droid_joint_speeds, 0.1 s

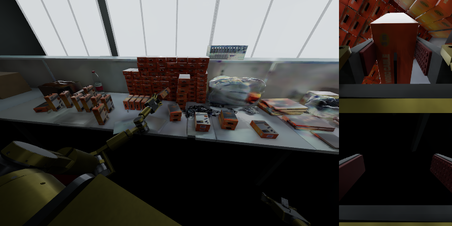R joints -102 90 -104 101 -19 -44 -158, 560 -431 -223, 74 -2 -67, -2 -100 0, 83. L joints -111 -74 117 -91 48 36 -12, 790 467 190, 99 12 0, 7 -56 -83, 45. Torso joints 54. Base. Head 25 33. Camera 50 25 587, 76 36 -55, 42 -91 -1

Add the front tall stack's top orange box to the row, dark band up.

[0.00, 0.00, 0.00, 0.00, 0.00, 0.00, 0.00, 0.00, -0.21, -0.40, -0.84, 0.59, -0.34, -0.40, -0.79, 0.52, 0.000, 0.000, 0.000, 0.00, 0.00, 0.00]
